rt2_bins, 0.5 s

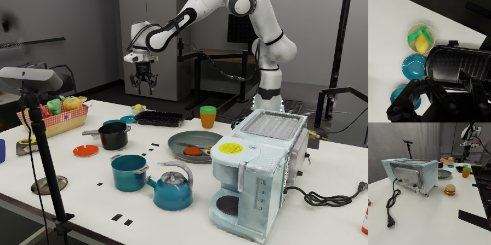R 352 -546 137, -4 2 -100, -37 93 3, 56. Camera 1616 296 555, -84 -41 -36, -44 90 0

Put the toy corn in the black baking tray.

0 116 90 113 129 126 92 93
